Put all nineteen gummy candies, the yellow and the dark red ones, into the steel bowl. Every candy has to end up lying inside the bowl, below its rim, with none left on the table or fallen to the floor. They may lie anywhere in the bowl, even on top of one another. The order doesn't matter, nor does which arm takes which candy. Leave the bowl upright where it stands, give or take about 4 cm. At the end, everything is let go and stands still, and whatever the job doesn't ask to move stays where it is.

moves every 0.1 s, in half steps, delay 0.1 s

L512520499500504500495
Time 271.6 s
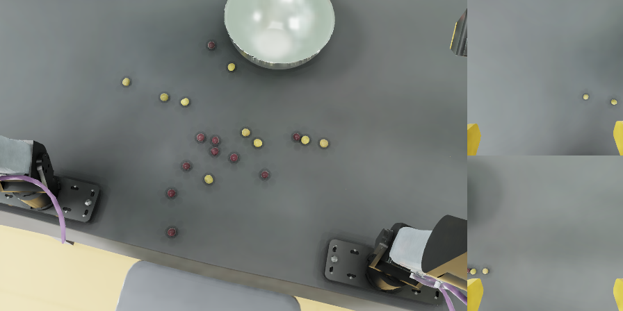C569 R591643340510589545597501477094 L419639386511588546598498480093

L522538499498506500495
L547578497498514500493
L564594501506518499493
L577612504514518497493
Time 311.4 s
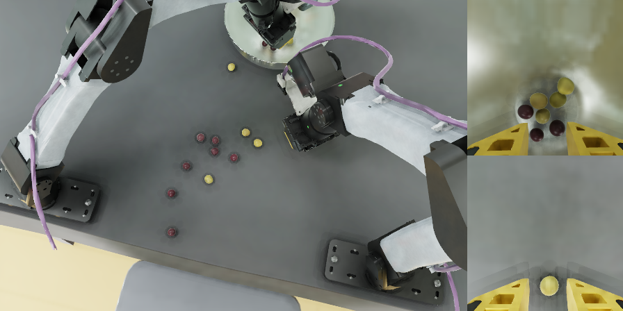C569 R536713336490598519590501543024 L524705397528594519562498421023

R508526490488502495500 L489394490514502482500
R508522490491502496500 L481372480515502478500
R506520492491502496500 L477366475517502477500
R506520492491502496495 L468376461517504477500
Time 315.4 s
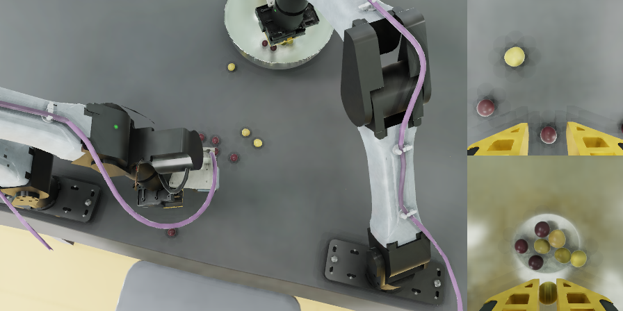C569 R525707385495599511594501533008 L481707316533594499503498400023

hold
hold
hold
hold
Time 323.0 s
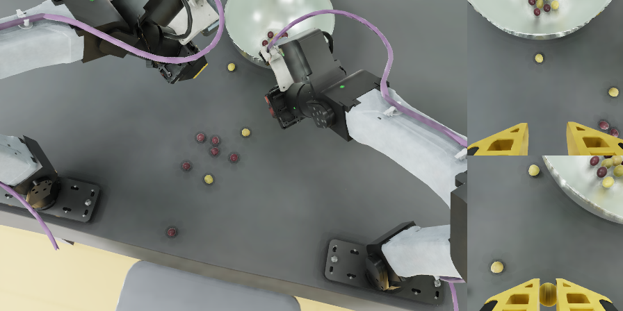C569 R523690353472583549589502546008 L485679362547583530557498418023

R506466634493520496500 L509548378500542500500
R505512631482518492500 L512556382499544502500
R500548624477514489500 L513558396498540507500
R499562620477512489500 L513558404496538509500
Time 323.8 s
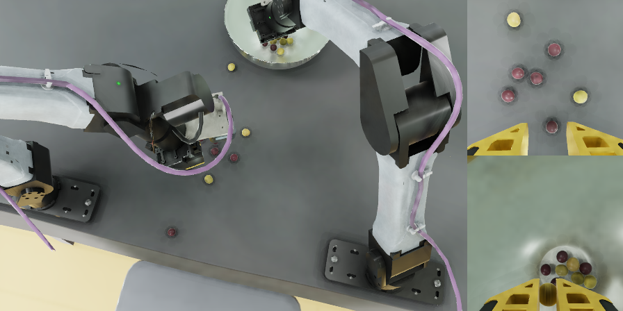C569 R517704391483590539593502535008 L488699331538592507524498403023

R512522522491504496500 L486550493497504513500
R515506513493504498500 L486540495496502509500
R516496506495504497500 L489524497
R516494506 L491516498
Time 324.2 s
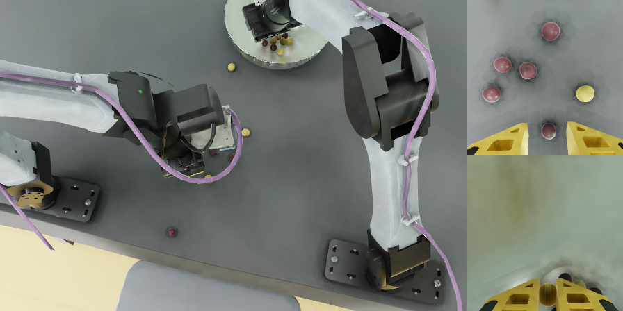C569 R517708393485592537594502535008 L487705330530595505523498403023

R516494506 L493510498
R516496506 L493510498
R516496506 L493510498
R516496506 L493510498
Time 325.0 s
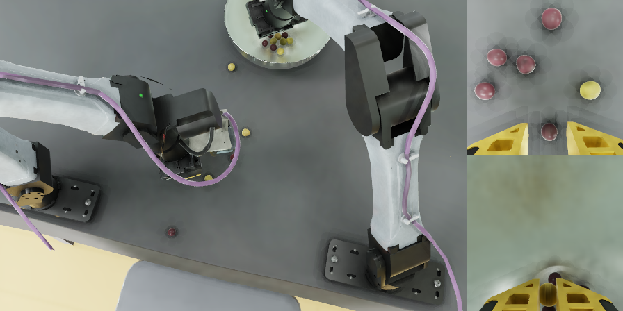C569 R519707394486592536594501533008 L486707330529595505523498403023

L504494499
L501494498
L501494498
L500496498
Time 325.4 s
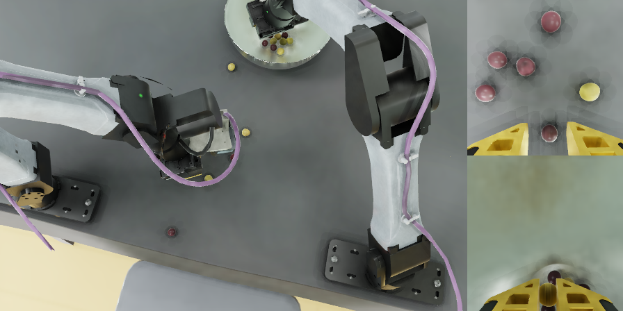C569 R519707394486593535594501533008 L487707330530595506523498403023

hold
hold
hold
hold
R497490503502500501517 L489514497499500506500
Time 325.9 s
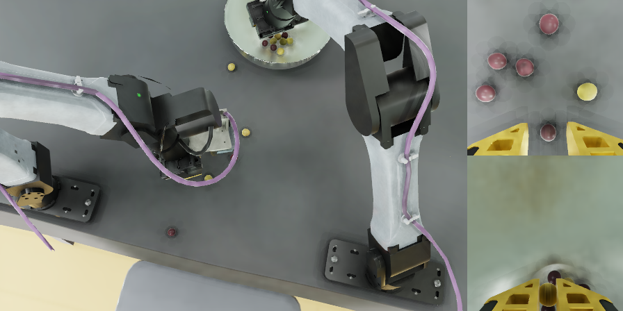C569 R519707394486593535594501533008 L487707330531595505522498403023

R497480503505500503517 L480530493499502513500
R497480503505500503511 L477540491498502517500
R497482503 L478546495497500519500
R497482503 L481544497497500519500
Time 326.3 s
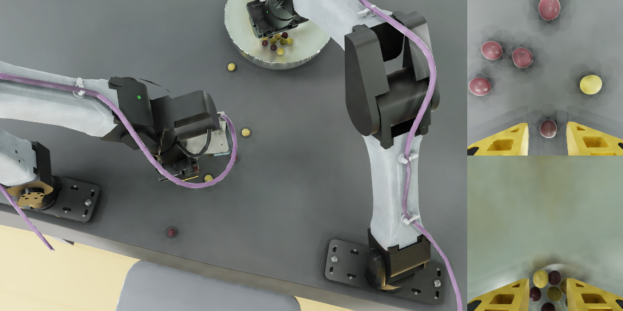C569 R519707394486593535594501533024 L484710329526596504522498403023

R497482503 L483540496497500519500
R497482503 L485534498498500515495
R497482503 L487530497498500515495
R502470500507500502500 L487528497499500513493
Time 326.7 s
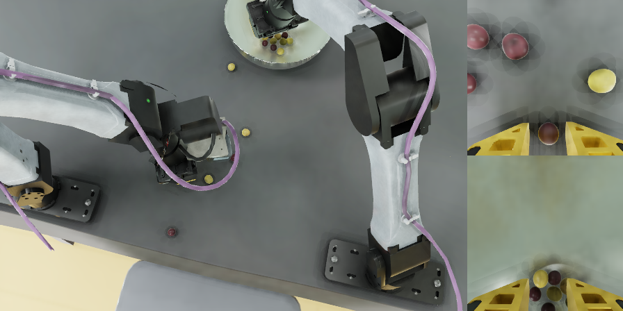C569 R519707394486593535594501533024 L483713329523597503522498403019

R508458498509500504500 L487528497499500513493
R515434486512502505500 L486516501500500508493
R524410473516502506500 L484506504501498504494
R532392455521502509500 L491478521504492491495
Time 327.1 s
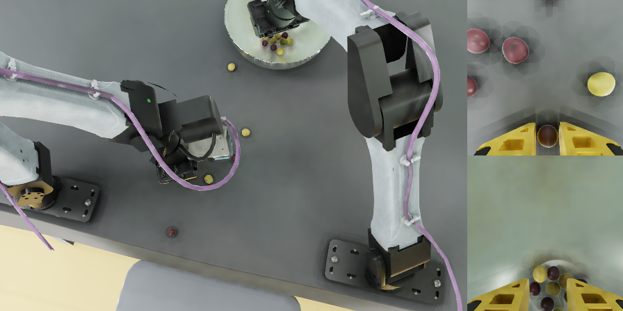C569 R520703392486592537594501533024 L484713329523597503522498403009

R534386444525502510500 L495448536505484480495
R532392430525500510500 L506416575509472471495
R527400425527498510500 L515402601513462468495
R523418416527496510500 L514406624511458477495
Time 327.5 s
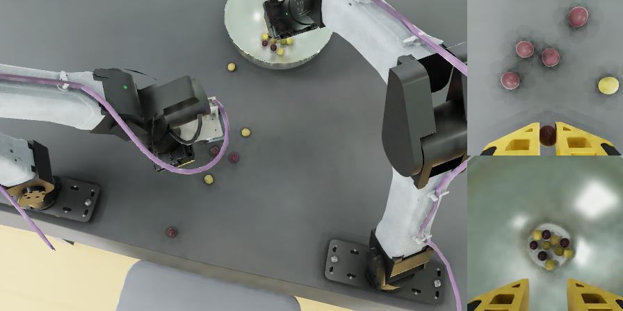C569 R526688381483587545595502532024 L483702338537592511534498406007

R517430409527494510500 L521404637510456481506
R504450406525490510500 L529410649509458487500
R494462407523486511500 L531424649504462493500
R472486410520478507500 L542448646500470502500
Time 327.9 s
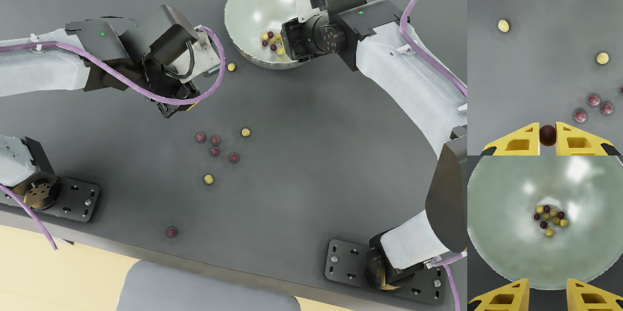C569 R530680365479582553594502534024 L487686362544586527556498417007

R458504414516474506500 L553460641499476504500
R438524425509470504500 L578476631497486505500
R428538433505466503500 L592490622497492505500
R417550446500466498500 L602520605496498507500
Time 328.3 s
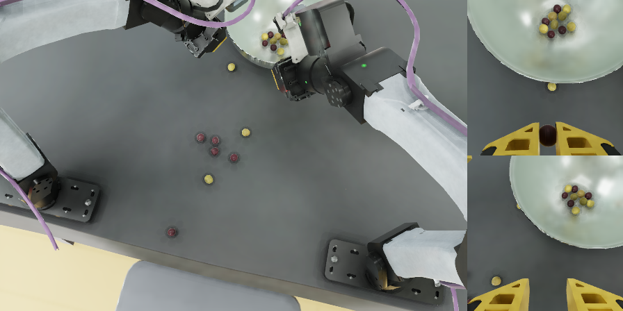C569 R523684351471581551588502547024 L499680385541585532564498423007

R412560454495466497500 L604544590492502510500
R415570465492468494500 L600570572491504513500
R423588472487472489500 L595586559489504513500
R443586477485478487500 L576598541489504513500
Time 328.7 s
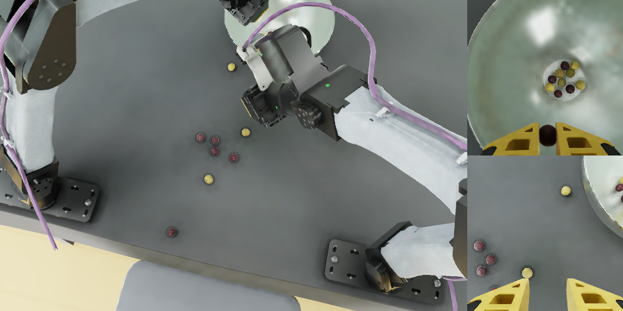C569 R511694344467585541580502560024 L516686400540586531564498423007

R457578484487484489500 L563602530489504513500
R473560492490488492500 L543590514489504513500
R481550497492492494500 L531574509490504511500
R485538498495492495500 L516554500492502510500
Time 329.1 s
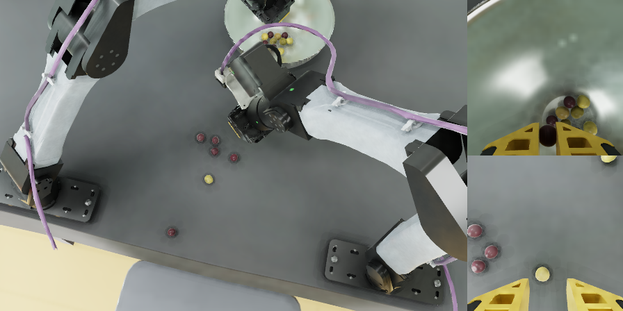C569 R509706341474592530578501563024 L525699405536589527563498422007

R485528498495492497500 L508540498494502508500
R484514500500494500500 L505532495496502507500
R484504502503494503500 L505530495496502507500
R482500502503494503500 L505530495496502507500
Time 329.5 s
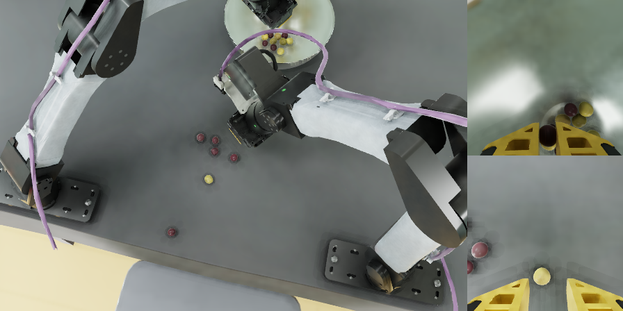C569 R510709340476593528577501563024 L525700405536589526562498422007

R484500502503494503500 L503530495496500507500
R484500502503494503500 L503530497495500505500
R484500502503494503500 L503530497495500505500
R486500501503494503500 L501528496495500505500
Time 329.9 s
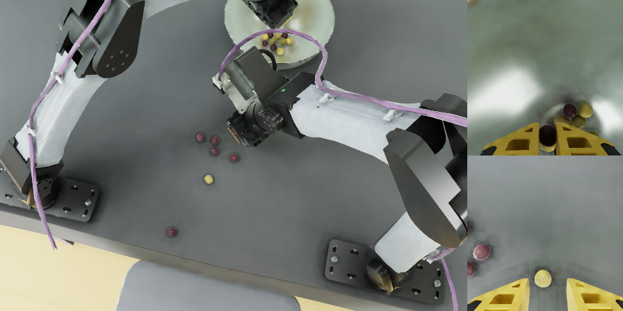C569 R509709340475593528577501564024 L526702405535590526562498422007

R492502500 L501518496497500505500
R496502499 L500506498
L500496502
R499502496 L500496502
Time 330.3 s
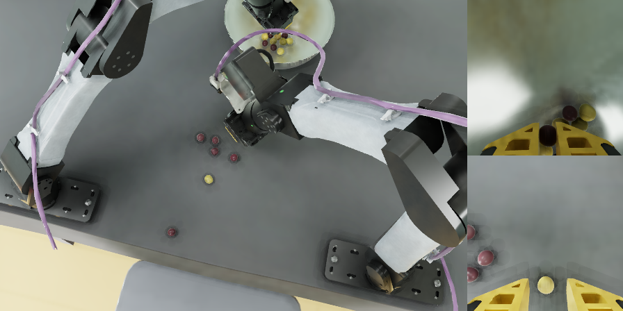C569 R508709341474592530576501565024 L526705404533591524562498421007

R501504496 L499496502
R503504495 L499496502
R503504497 L499498502
R503504497 L499496502
R503502497 L499498502
R503502497
R503504497
R503502497
R507516494495500495500 L500488502501500498517
R508528490492500492500 L503478503503500495517
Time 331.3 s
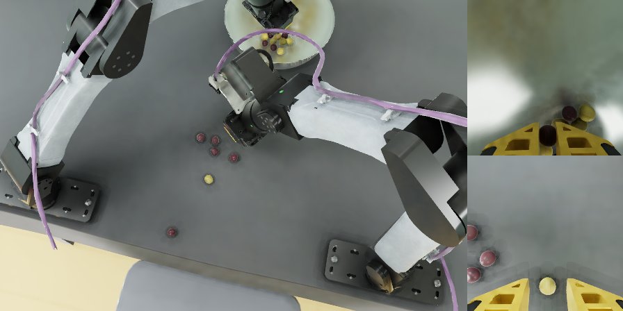C569 R507709341473592529576501566024 L526705404533591524562498421012

R511538487489500490500 L498456499504500493511
R511538487489500490500 L494434493506500492500
R511534487489500490500 L479402482509500487500
R511534487489500490500 L465372474513500485500
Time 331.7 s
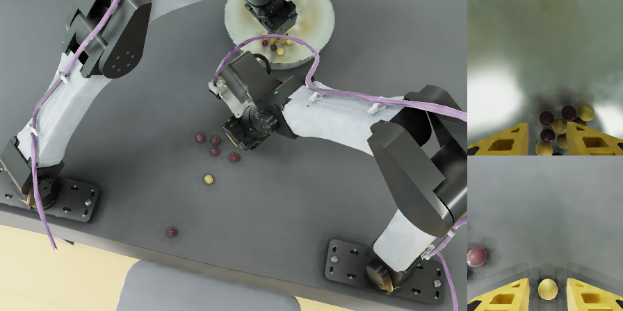C569 R509714339477594525576501566024 L525702404534591524562498421023

R511532487490500492500 L439356463514498482500
R511530487492500492500 L427354462516496482500
R511532487490500492495 L404374452514494482500
R513534486489500490495 L391392449513492485500
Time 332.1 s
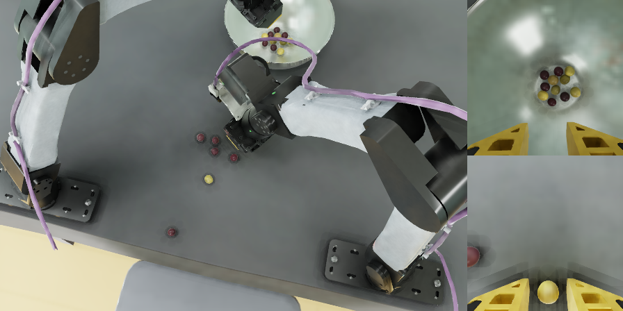C569 R509716339478595523575501566022 L514682395539587529562498421023

R513530486492500492493 L375416442513490485500
R515528486492500492493 L373428437514490482500
R521516485494502493493 L380446416516494480500
R527500483497502497494 L396456402518498479500
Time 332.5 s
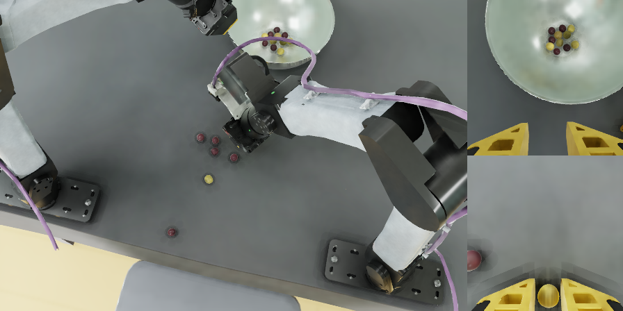C569 R508716340477594524575501566013 L492672382541585533564498423023

R539466492502508501495 L421476388519510477500
R552434502510514508495 L442492374517518475500
R556392525515520513495 L474512360515532476500
R551364547520522516495 L493524355511540479500
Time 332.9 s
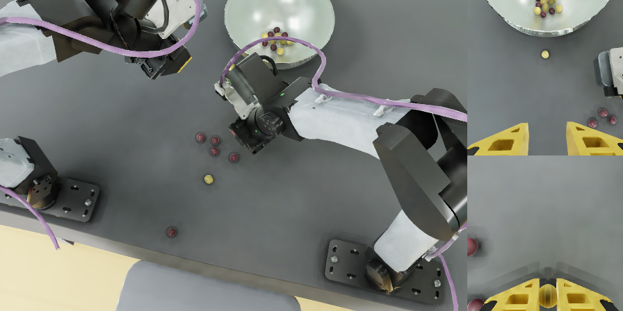C569 R512709341475592529578502562008 L479671360551579533556498417023

R546362563515524511495 L511534353508550482500
R537362573512524507506 L519540353504554484500
R536386586502526501500 L526546354500558492500
R539412591493526496500 L528550355500560498500
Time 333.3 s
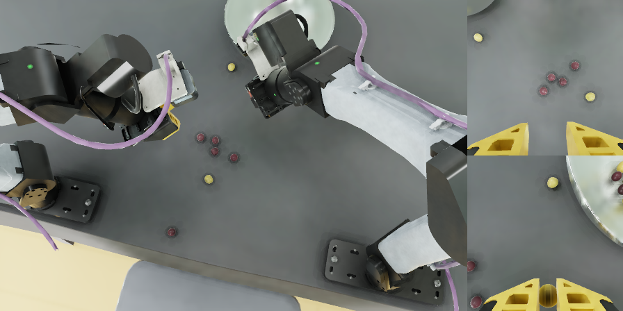C569 R516689354473587541585502552008 L480679332561578514525498403023

R542468597478526487500 L525552358497558505500
R544516594465526482500 L521558359499558513500
R540558581458522479500 L516562374500550518500
R539576573455520478500 L510566388501544522500
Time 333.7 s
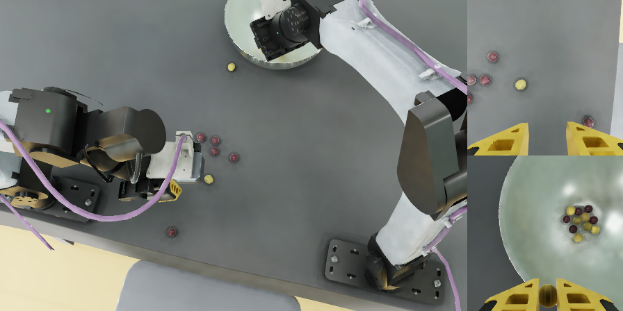C569 R519687374482591536591502541008 L483689307553584491487498401023

R531588552456516480500 L508558422503528520500
R526594539458514481500 L511546444503518514500
R522578515463510484500 L513538470503508512500
R521562503470508487500 L511536487502502510500
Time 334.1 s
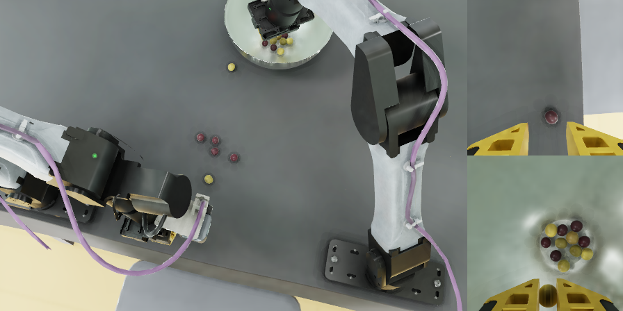C569 R520702385491598520593501536008 L481702296534593488472497404023

R520534491479508491500 L512528497501498506500
R519514487484508494500 L510520500501498504500
R518502487488506495500 L512508499
R516498490491506496500 L514500497
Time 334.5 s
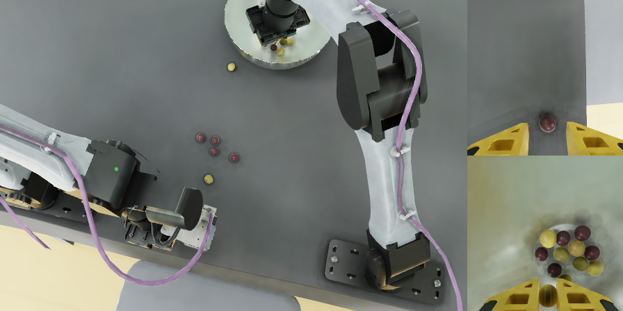C569 R521706385493599514593501536008 L480707296527596490472497404023

R518500489491506496500 L516494496498498492500
R518502489491506496500 L516494496498498492500
R518502489491506496500 L516494498498496492500
R516502490493506496500 L514494499498496492500
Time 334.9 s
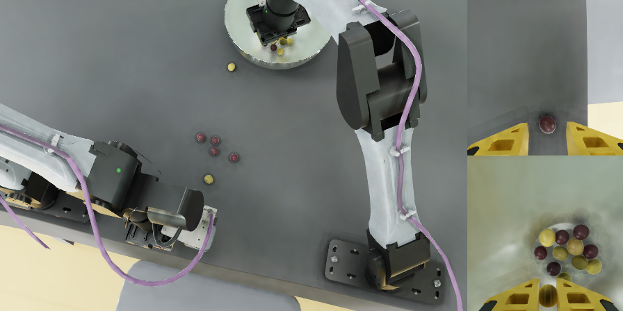C569 R521706385494599513594501535008 L481707296527596489472497404023

R510502491495506497500 L512494499499498494500
R505502495 L508496500
L506496501
L504496499
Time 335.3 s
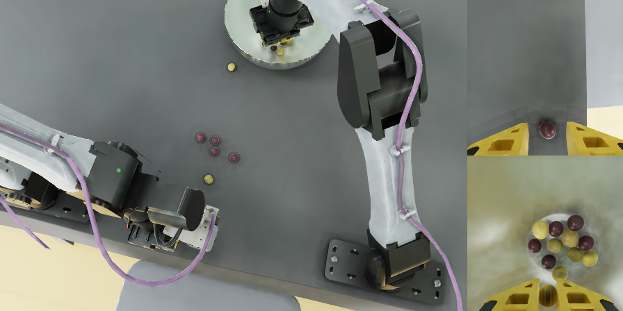C569 R523706384495599511594501533008 L482707295529595489473497404023

hold
hold
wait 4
R499492502502498500517 L490514502501500506500
R499482504504498501517 L482528502505500511500
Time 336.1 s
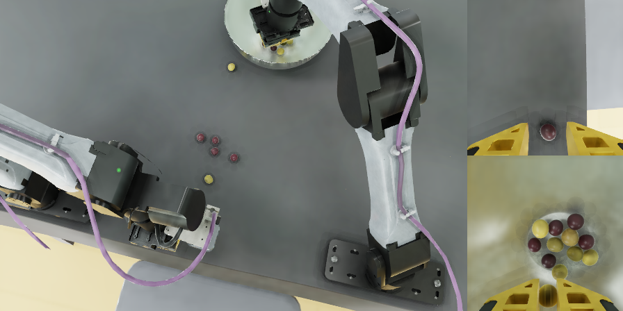C569 R523706384495599511594501533014 L483706295530595489473498404023

R499482504504498501510 L478540503506500517500
R499486502 L475548506507500521500
R499486502 L475544506505500519500
R499486502 L477536506504500517500
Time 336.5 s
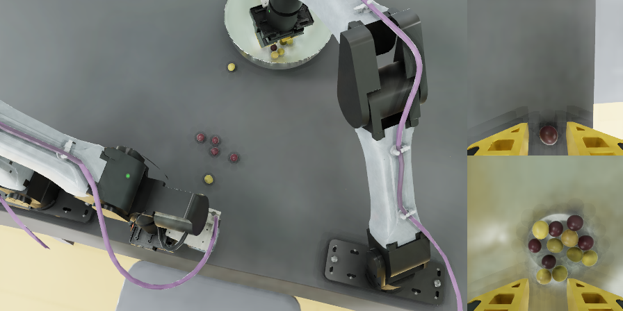C569 R522706384495599511594501533024 L481712296523597492474498404023

R499486502 L481530505503500514495
R499486502 L480528503503502514495
R499486502 L480526503503502512493
R500488500 L479526505503500512493
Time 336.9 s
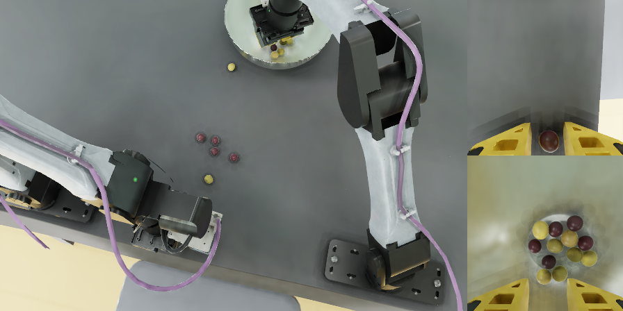C569 R522706384495599511594501533024 L481713296521597492474498404017

R500488500 L477526506503500512493
R500490500 L475526506503500512494
R500490500 L473524507503502512495
R500490500 L473526507503502514495
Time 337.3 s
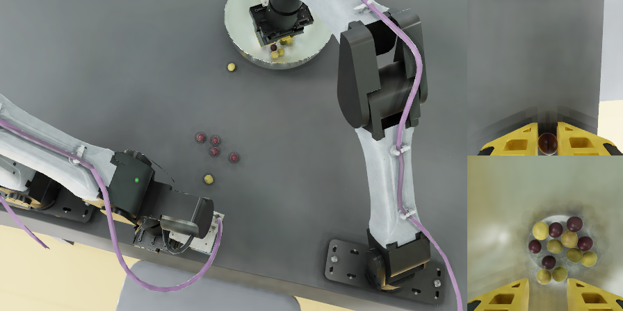C569 R522706384495599512594501533024 L481713296522597492474498404007

R500490500 L473524507503502514495
R500490500 L471524507503502514495
R500490500 L473524507503502514495
R504476499504502501500 L473512509501500506506
R506460501509502504500 L472500513500498500500
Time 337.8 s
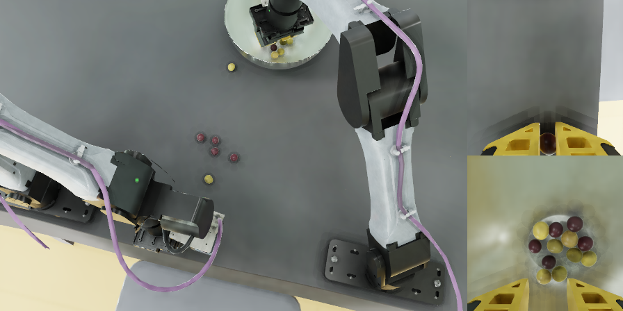C569 R522705384495599512594501533024 L481713296522597492474498404006

R513430495516502506500 L481472530497490486500
R520412489520504507500 L487442547493482473500
R526408473523504509500 L504414583493464463500
R530410462525504510500 L507408612495450462500
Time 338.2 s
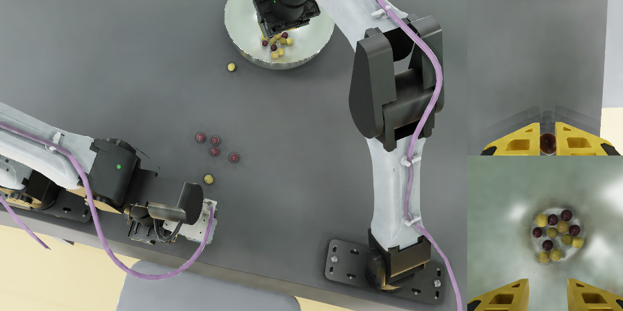C569 R524691382491597521594502533024 L483703302537592491482498402007

R529424443525502510500 L495424637498440476500
R524432438528500512500 L485440648501436489500
R517450428530496511500 L484448652500436502500
R509462421530494511500 L493438654499436504500
